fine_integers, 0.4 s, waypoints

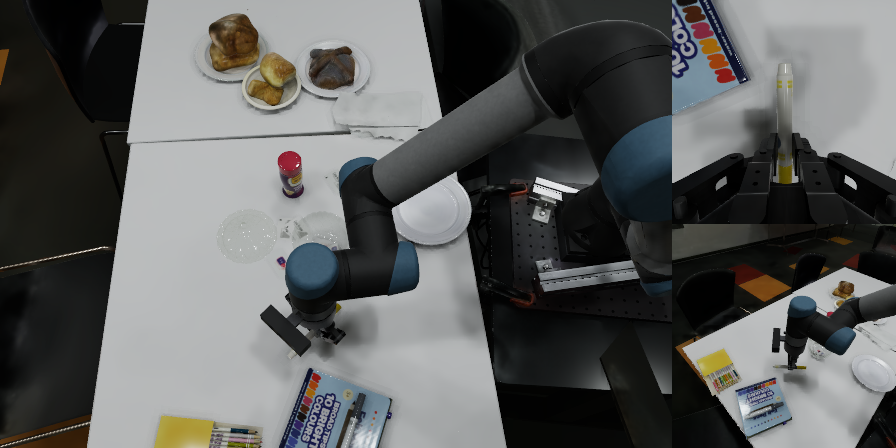R 560 253 58, 1 0 -100, 78 -63 1, 13. Camera 505 546 1060, 3 -46 -89, -100 -7 0
56015,25266,5788,28329,13516,94,1290

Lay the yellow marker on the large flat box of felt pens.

53819,41245,6710,25003,18929,31,0
